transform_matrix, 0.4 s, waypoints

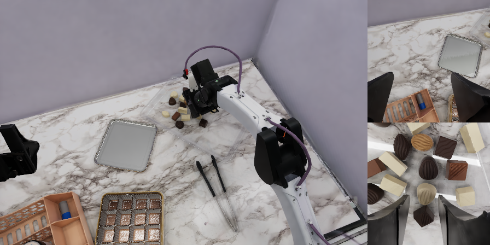R 577 -228 32, 49 11 -86, 18 -98 -2, 41. L 434 251 335, 89 -18 -42, -19 -98 1, 87. Camera 122 -9 765, 50 -18 -85, -33 -94 0
right matrix: 0.852 0.181 0.491 0.577 0.145 -0.983 0.112 -0.228 0.503 -0.024 -0.864 0.032; gripper: 0.041
left matrix: 0.415 -0.193 0.889 0.434 -0.076 -0.981 -0.178 0.251 0.906 0.006 -0.422 0.335; gripper: 0.087

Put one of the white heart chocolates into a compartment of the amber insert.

right matrix: 0.851 0.181 0.492 0.578 0.145 -0.983 0.110 -0.230 0.504 -0.022 -0.863 0.026
left matrix: 0.414 -0.192 0.889 0.434 -0.074 -0.981 -0.178 0.251 0.907 0.008 -0.421 0.335
